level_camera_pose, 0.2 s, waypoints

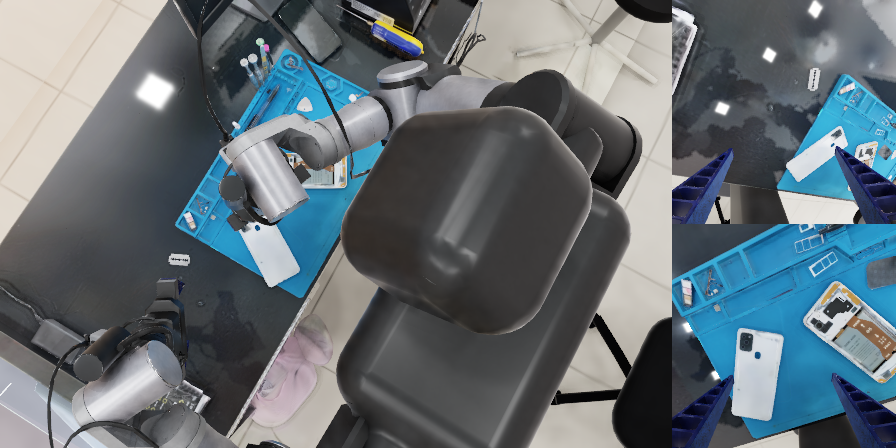R -130 993 215, -17 98 11, 78 7 62, 99. L -270 949 4, -8 94 33, -3 -34 94, 103. Camera 1089, 0 99 17, 100 0 0
R468748304483598511578507562099 L433737251492594533497466594103

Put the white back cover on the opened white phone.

R466751296490599508582504557099 L435740249500595533488468594103
